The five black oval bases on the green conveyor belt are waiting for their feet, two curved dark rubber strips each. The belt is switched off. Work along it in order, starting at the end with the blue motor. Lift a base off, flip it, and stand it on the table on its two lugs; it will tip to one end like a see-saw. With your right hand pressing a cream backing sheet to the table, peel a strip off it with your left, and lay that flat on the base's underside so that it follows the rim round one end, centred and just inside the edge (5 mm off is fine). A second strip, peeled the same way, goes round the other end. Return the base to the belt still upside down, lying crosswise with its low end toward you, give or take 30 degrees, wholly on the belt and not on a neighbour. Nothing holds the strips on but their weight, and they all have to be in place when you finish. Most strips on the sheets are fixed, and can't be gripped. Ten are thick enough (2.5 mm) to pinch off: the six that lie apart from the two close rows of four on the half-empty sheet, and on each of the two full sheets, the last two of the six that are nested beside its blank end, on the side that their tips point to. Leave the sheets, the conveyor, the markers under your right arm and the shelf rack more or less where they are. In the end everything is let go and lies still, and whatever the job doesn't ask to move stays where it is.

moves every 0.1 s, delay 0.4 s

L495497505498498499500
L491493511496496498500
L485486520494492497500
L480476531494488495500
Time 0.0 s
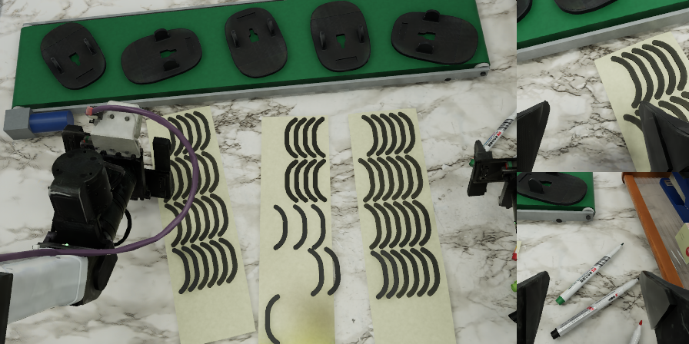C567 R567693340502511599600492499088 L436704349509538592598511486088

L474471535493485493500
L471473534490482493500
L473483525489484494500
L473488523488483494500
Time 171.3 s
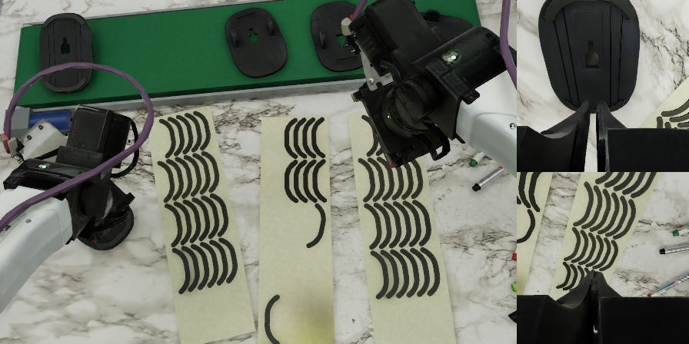C567 R525681331489595529592499538000 L425704322463587532567501574009

L500500499500500500540
L500499499500500500540
L504504496500499500536
L507510493501499500522
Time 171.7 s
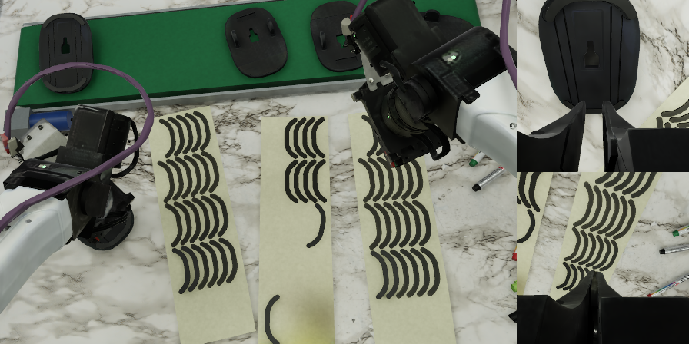C567 R525681331489595529592499538000 L425704322463587532567501574032

L510514491
L509514492501498500500
L506507498503497499500
L504506501503497499500
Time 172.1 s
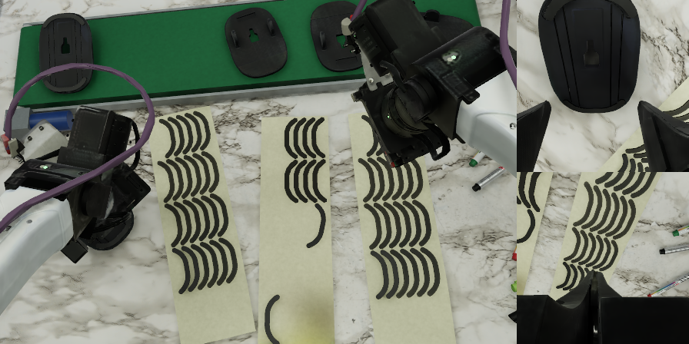C567 R525681331489595529592499538000 L425704321462587532567502574086

L502507500502497500500
L500508501
L498508502
L495506504
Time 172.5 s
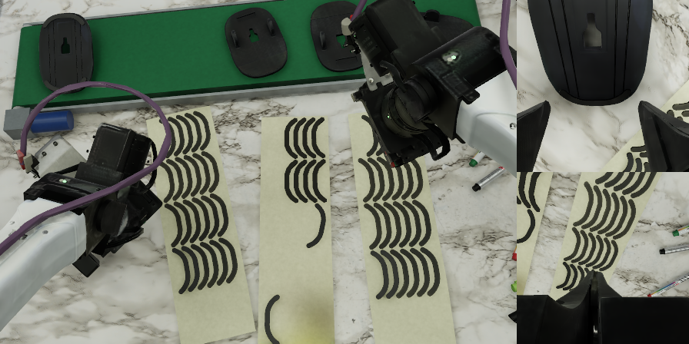C567 R525681331489595529592499538000 L428709318462587532567502574086

L495504505502499500500
L494503505
L492502505
L491501505
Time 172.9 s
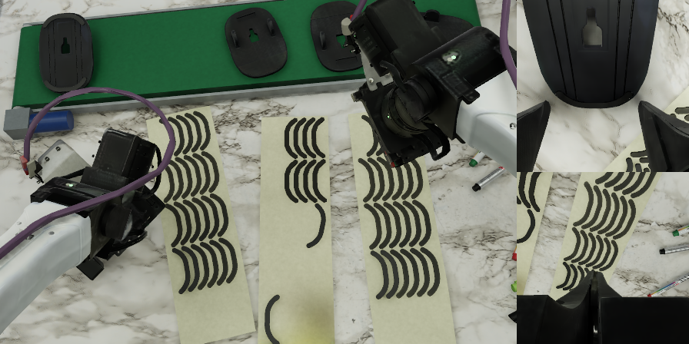C567 R525681331489595529592499538000 L429711318462587532566501575086

L491501505
L493501503
L495501502
L496500501
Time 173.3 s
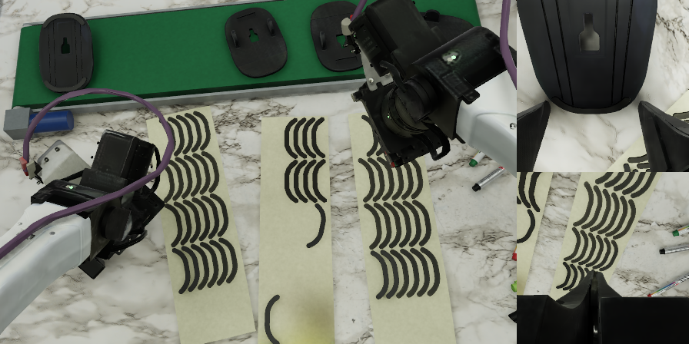C567 R525681331489595529592499538000 L428712319462586533565499576086

L496500501
L496500500
L497500500
L497500500
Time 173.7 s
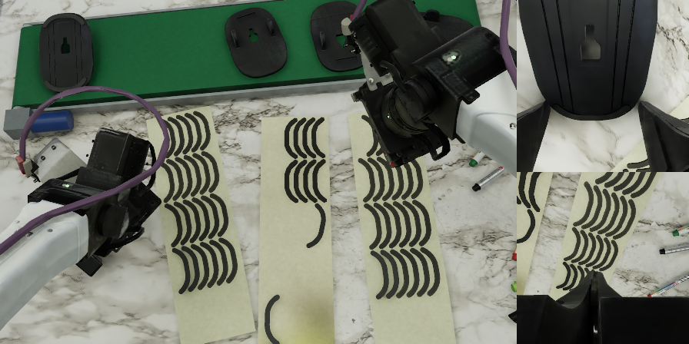C567 R525681331489595529592499538000 L427712320462586534565499576086

hold
hold
hold
hold
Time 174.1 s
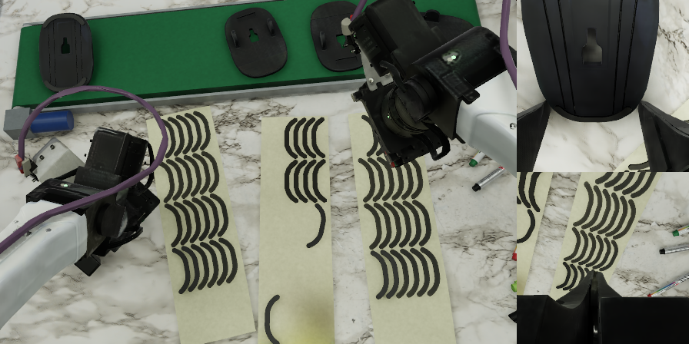C567 R525681331489595529592499538000 L426712320461586533565500576086

hold
hold
hold
hold
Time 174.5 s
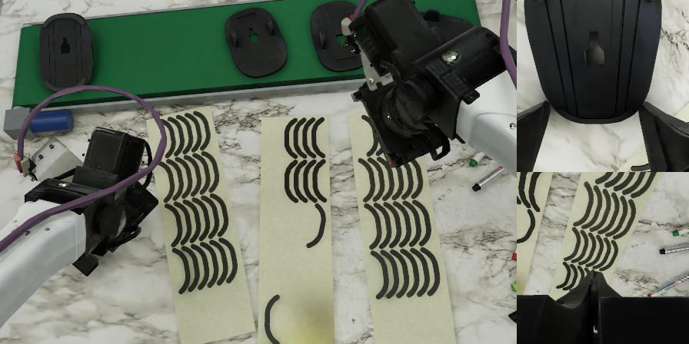C567 R525681331489595529592499538000 L426712320461586533565501576086

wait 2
L501500501500500499494
L501500501500500499494
L501500501500500499489
L501500500500500500489
L500500500500500500489
L500499500500500500494
L500497501501500500484
L501495502502500499484
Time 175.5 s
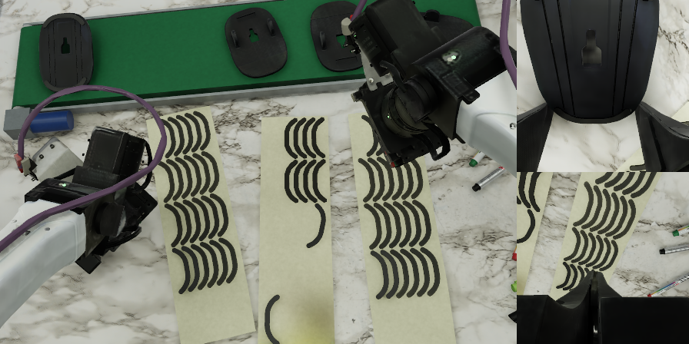C567 R525681331489595529592499538000 L426712320462586533565500576080

L501491503504500499484
L501486505506500498490
L501477504505500498490
L501469503504500499490
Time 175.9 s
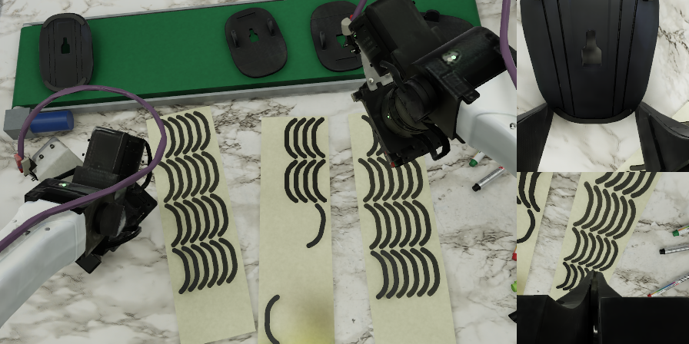C567 R525681331489595529592499538000 L426712320462586533565500576079

L500456501501500500490
L499447500
L501442508497505501490
L503443515495509501490
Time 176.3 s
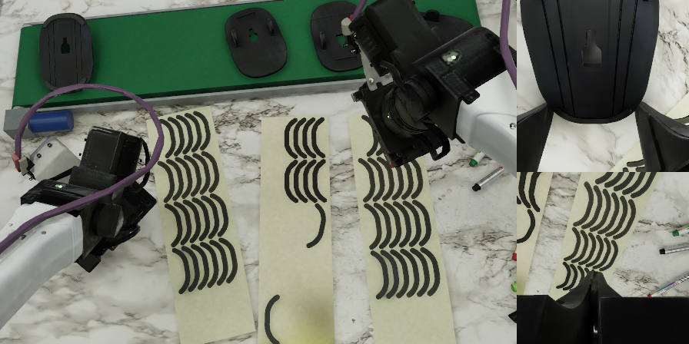C567 R525681331489595529592499538000 L426710320463586535565497576079

L505457524493514501490
L506473528491517502490
L506488523490517502490
L508492527492519501490
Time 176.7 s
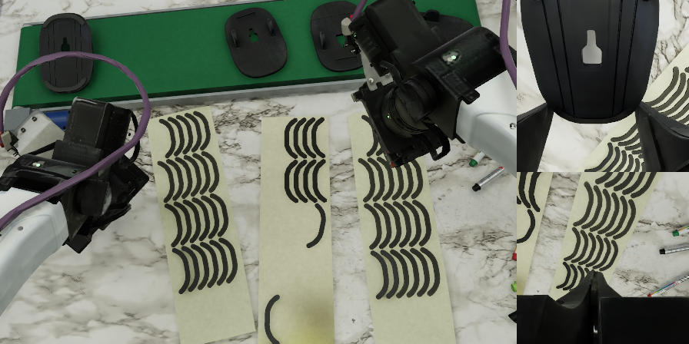C567 R525681331489595529592499538000 L428695325464585538566494575079

L509490532495520501490
L509489533497518500490
L510490537499519500490
L510491539499519500490
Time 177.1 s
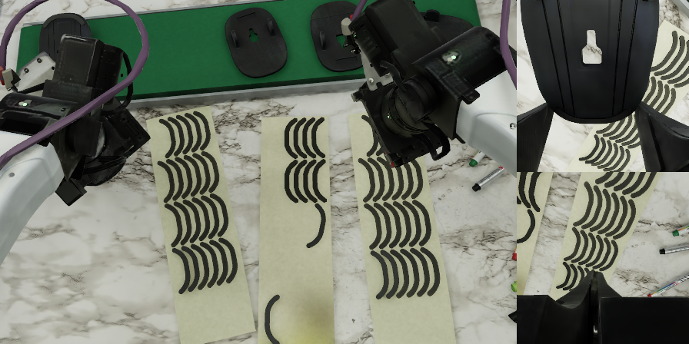C567 R525681331489595529592499538000 L430686335469587538575498566079

L509492537500518500490
L510492540501519500490
L511493541501520500490
L510492540502518500490
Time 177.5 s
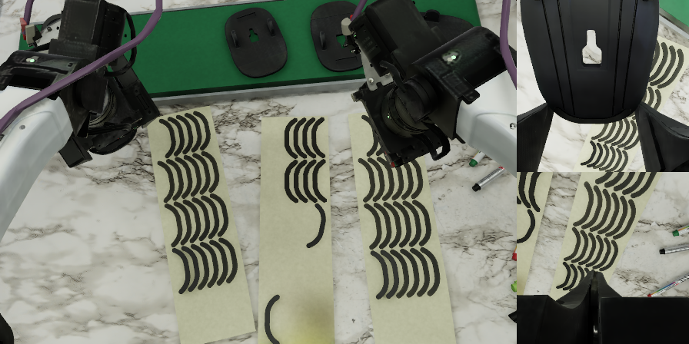C567 R525681331489595529592499538000 L433685346475589539585500553079

L511493543503519500490
L511496542503519501490
L511495540504518500490
L511501541504518500490
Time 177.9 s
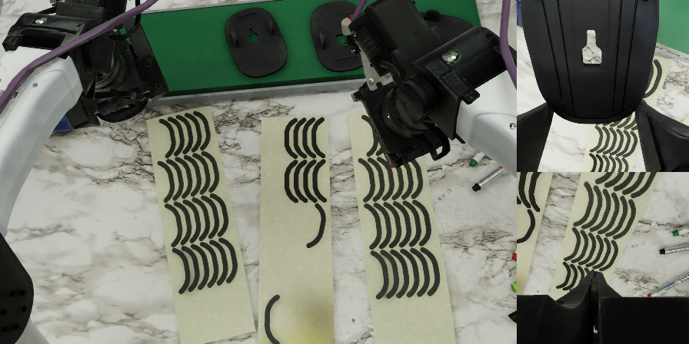C567 R525681331489595529592499538000 L436685358482589541593501538079

L511505540504518500490
L510505541505517500490
L508511532506513500490
L507512521506509500490
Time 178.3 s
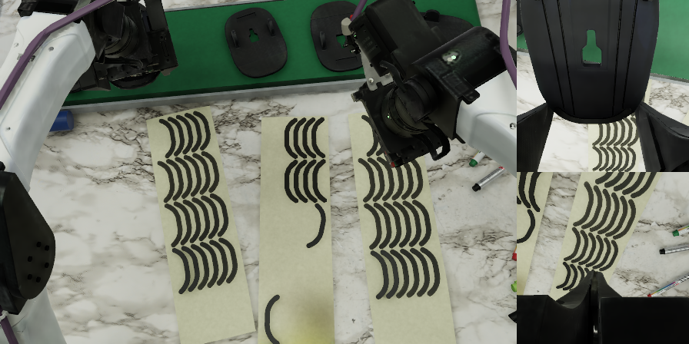C567 R525681331489595529592499538000 L439686370489589544597501523079

L505511514506506499490
L504511511505504499490
L504510510504503499490
L503509509504503499490
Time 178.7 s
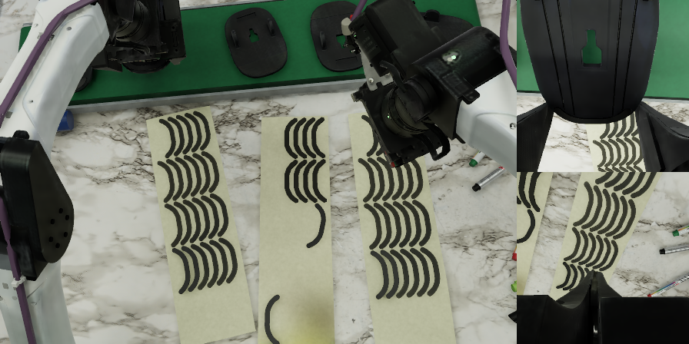C567 R525681331489595529592499538000 L441691378494589545600502510079

L503509507504502499490
L502510505503502499490
L502509505503501499490
L503507507503501499490
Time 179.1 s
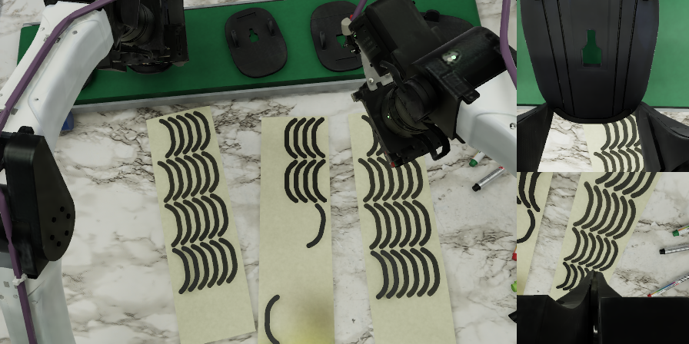C567 R525681331489595529592499538000 L442695380495588547600502507079

L503507507503501499490
L502505506503501499490
L502504504
L502501504
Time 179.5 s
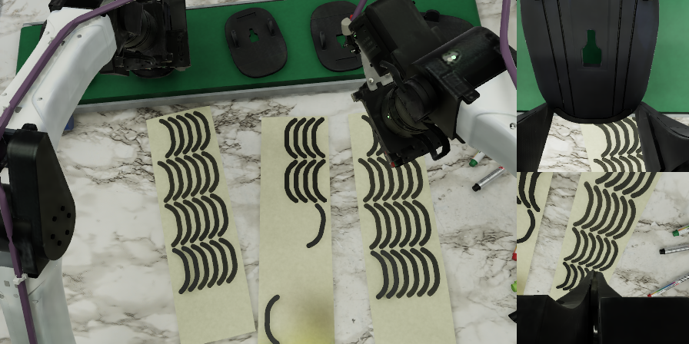C567 R525681331489595529592499538000 L442698380496588547600502506079

L502500504503501499490
L502498505503501499490
L502499504
L502498503
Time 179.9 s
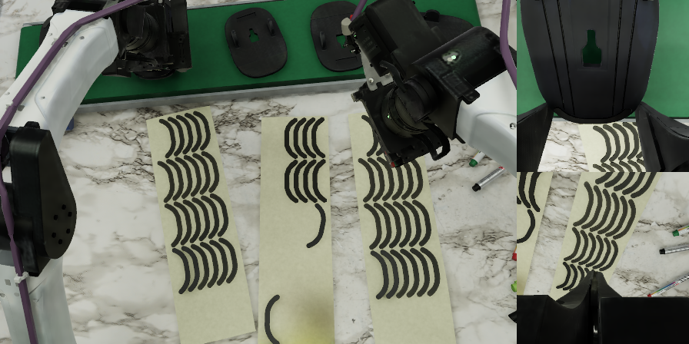C567 R525681331489595529592499538000 L442700380496588547600502506079

L502498503
L501497501
L501496501
L500496501
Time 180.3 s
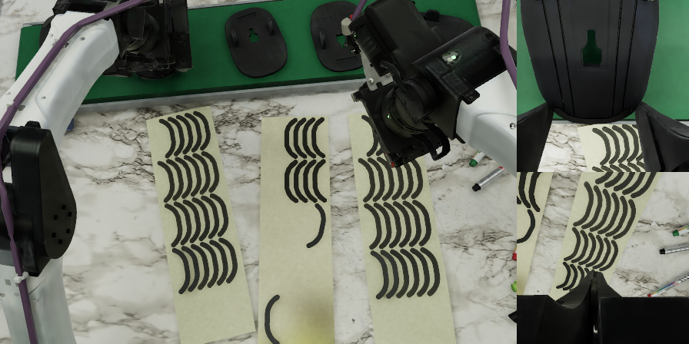C567 R525681331489595529592499538000 L442700381496587548600501506079

L500496500
L500496500
L500499500
L500502500
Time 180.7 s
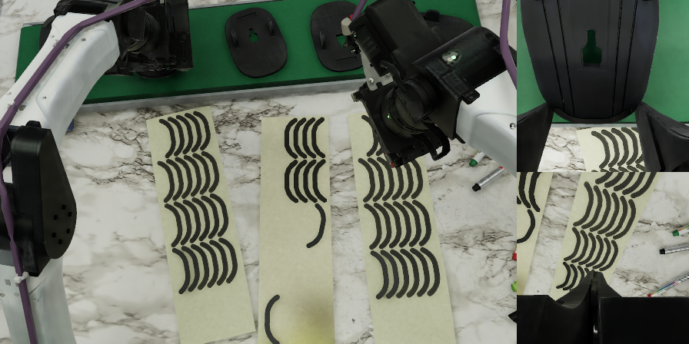C567 R525681331489595529592499538000 L442701382497587549600501505079

L500504500
L500506499
L500506500
L501506500
L501505501
L501506501
L501506501
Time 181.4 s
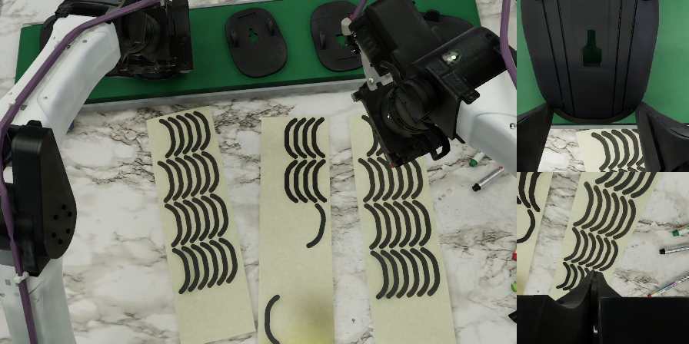C567 R525681331489595529592499538000 L442702381497587549600501505079

L501506501
L501507501
L500507501
L500508500
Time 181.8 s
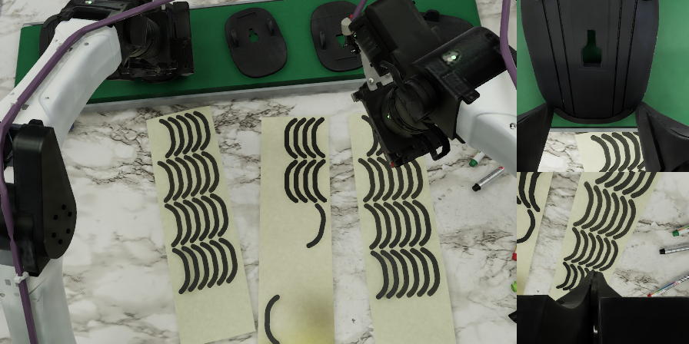C567 R525681331489595529592499538000 L442703381497587549600501505079

L500507500
L500507500
L500506499
L500506499
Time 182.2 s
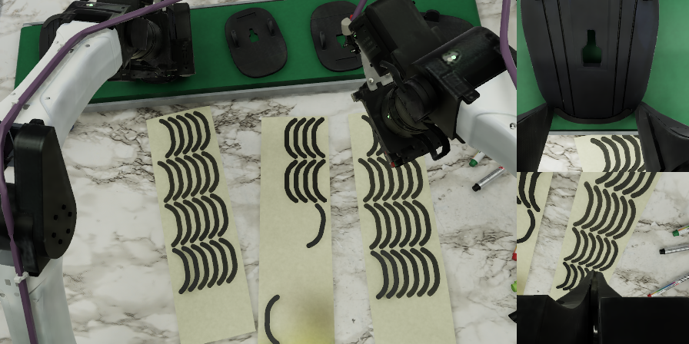C567 R525681331489595529592499538000 L442704381497587550600500505079

L500506499
L500506499
L500506499
L500506499
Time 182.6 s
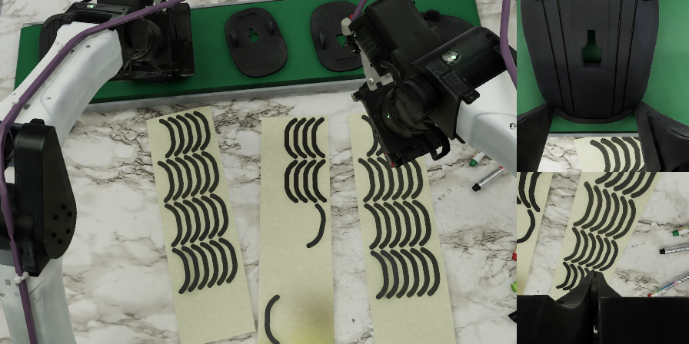C567 R525681331489595529592499538000 L442704382497586551600500505079

L500506499
L500505498
L500505498
L500505498
L500505498
L500505498
L501501498498500500514
L500497498498500500509
L501497498498500500508
L501497498
L502496496
L502495494
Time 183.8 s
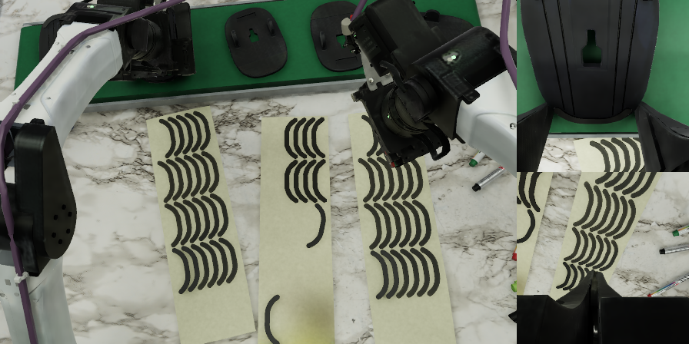C567 R525681331489595529592499538000 L442704382497586551600500505082

L503493492
L504492489
L504490485
L505488482
L504480481
L503472480
L503458480
L504444480
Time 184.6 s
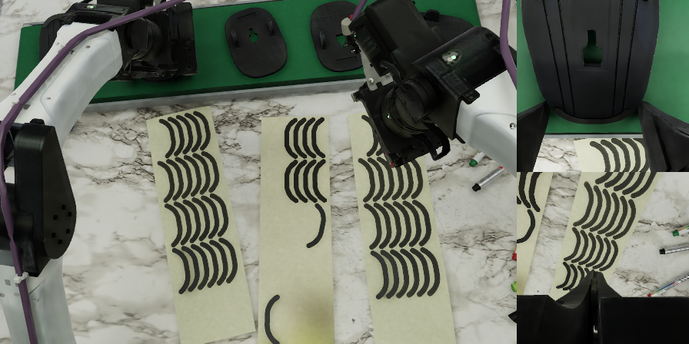C567 R525681331489595529592499538000 L442705382497586551600500505086

L512427488504499501500
L514429496508499501500
L520422501512497501500
L526433506514494503500
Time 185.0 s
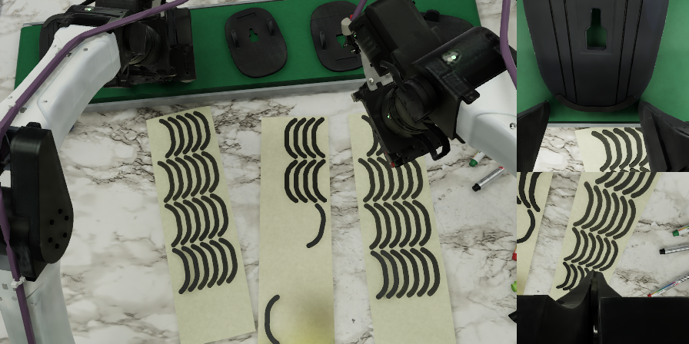C567 R525681331489595529592499538000 L442704378497588547600501506086

L531441513517490504500
L531449516518489504500
L533460519519488504500
L531467525520487503500
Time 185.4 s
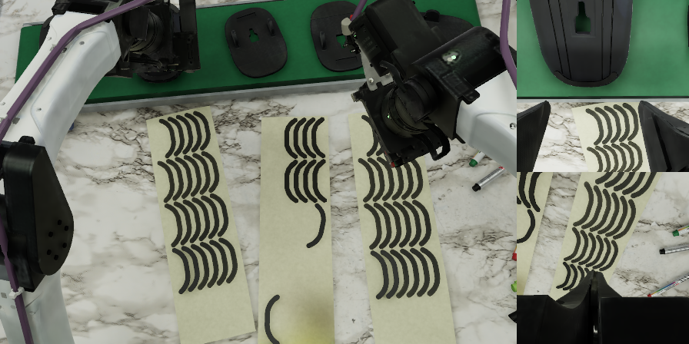C567 R525681331489595529592499538000 L446693377496587549600502505086

L527474528520487503500
L529479532521487503500
L531479533522487502500
L530476533523488502500
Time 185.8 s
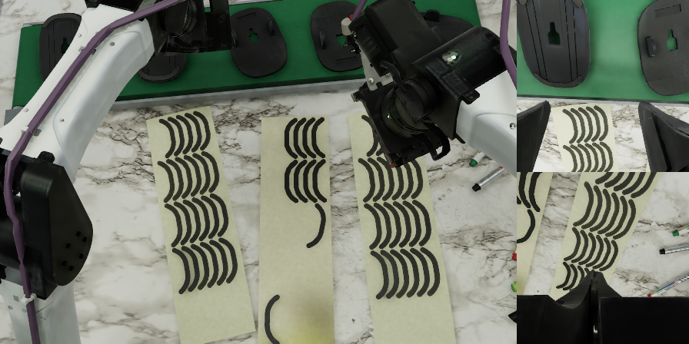C567 R525681331489595529592499538000 L458684380490580559599505510086

L533479532524489501500
L529482531524489500500
L526483529523489500500
L517487523519491499500
